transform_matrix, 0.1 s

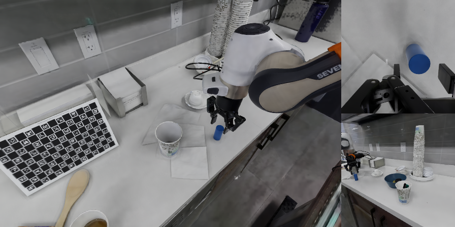R 474 208 76, 0 0 -100, -100 0 0, 54. Camera 273 600 581, 52 -43 -74, -63 -78 1
matrix: 0.000 -1.000 0.002 0.474 -1.000 0.000 -0.001 0.208 0.001 -0.002 -1.000 0.076; gripper: 0.054

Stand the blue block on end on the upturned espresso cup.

matrix: 0.006 -1.000 0.005 0.471 -1.000 -0.006 -0.002 0.203 0.002 -0.005 -1.000 0.049
